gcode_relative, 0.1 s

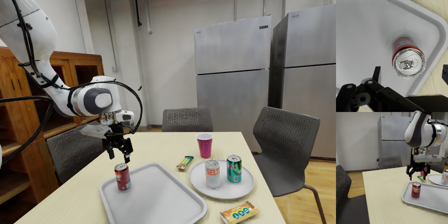R 508 65 137, 0 -1 -100, 24 97 -1, 87. Camera -16 -340 474, 92 30 -23, 29 -95 -10

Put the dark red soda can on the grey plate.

G91 G1 X1.1 Y0.5 Z-8.6 A0.0 B0.0 C0.0 S86.8
